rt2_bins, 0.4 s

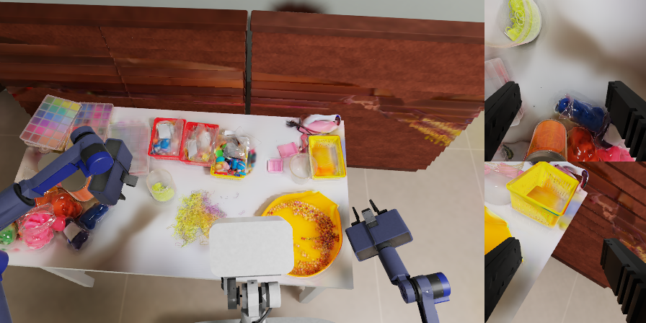R 442 -350 142, 89 7 -46, 26 -89 37, 46. L 510 330 202, -1 -4 -100, -98 22 0, 49. Camera 79 13 1216, 44 -1 -90, -4 -100 0

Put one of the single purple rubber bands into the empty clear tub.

0 136 191 166 113 145 151 117 128 128 128 128 128 128 100
